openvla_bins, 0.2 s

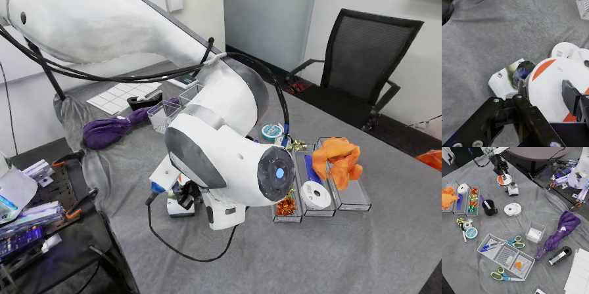R -81 85 606, -44 15 88, 53 -75 39, 45. Camera 621, -5 -73 -68

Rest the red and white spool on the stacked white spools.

128 116 141 128 120 120 12
